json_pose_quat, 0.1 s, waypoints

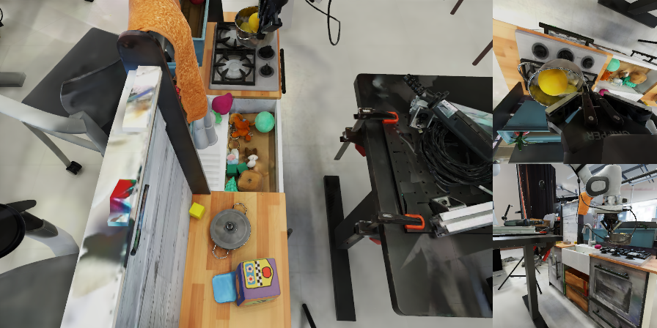R 616 -396 139, 27 14 -95, -30 95 5, 7. Camera 619 362 786, 2 -46 -89, -100 -6 1
{"arm": {"position": [0.616, -0.396, 0.139], "rotation": [0.148, -0.147, 0.977, 0.049], "gripper": 0.007}}

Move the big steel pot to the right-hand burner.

{"arm": {"position": [0.660, -0.434, 0.121], "rotation": [0.160, -0.104, 0.981, 0.031], "gripper": 0.000}}
